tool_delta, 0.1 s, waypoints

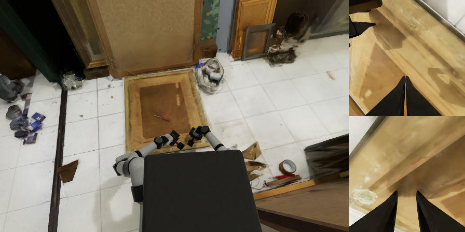R 160 1370 623, 8 99 11, -85 1 53, 27. L 4 1315 590, 38 85 36, -61 52 -59, 1. Camera 1417, -1 86 51, 100 1 0

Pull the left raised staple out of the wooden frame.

R502499502500500501501 L499501502500500501499
